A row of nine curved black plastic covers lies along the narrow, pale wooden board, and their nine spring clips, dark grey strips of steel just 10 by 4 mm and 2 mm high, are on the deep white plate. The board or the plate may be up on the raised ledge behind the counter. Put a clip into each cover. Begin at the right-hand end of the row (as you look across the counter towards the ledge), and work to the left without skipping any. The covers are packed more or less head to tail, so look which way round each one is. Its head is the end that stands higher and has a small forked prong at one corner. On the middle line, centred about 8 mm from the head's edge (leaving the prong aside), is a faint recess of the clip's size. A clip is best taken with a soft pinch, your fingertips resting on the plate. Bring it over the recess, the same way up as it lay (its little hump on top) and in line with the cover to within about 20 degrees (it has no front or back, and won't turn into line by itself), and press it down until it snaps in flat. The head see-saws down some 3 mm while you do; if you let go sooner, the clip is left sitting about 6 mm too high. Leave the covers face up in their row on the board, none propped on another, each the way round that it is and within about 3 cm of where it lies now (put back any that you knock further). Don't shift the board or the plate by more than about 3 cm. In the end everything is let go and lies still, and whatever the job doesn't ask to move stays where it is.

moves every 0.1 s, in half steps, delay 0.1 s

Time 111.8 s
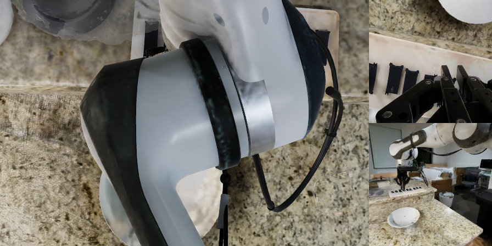C583 R503658283498600499402498478016e544576171

R435554305502382496500
R449584317504378495500
R461602336507378496500
R477612370507388496500
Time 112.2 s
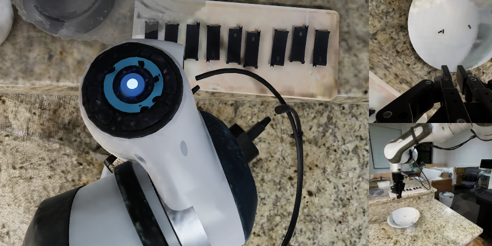C583 R489666257498600497430496428016e544564158

R487616402508396497500
R498604441508418497500
R501590470509438499500
R503564493507462500500
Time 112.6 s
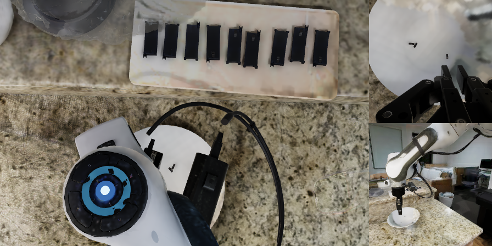C583 R486684240500600497471497404016e543562155

R499544506507478500500
R496530512506486501500
R494522516506490501500
R494518516506492501500
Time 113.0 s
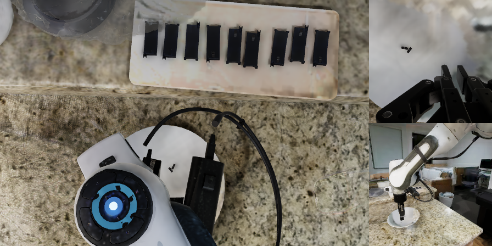C583 R486691238500600497481497402016e543563156

R494520516507494500500
R494520516506494498500
R494520516506494498500
R494518516504496499500
